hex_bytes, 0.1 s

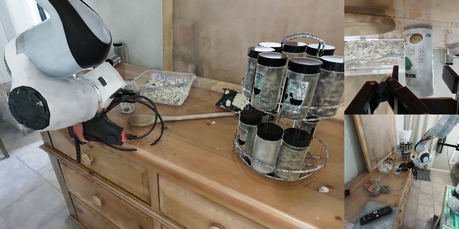R -147 277 625, 21 35 91, -97 -2 23, 66. Camera 340, -1 49 87, 100 2 0

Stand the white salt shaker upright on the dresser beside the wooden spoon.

800800800800800800408
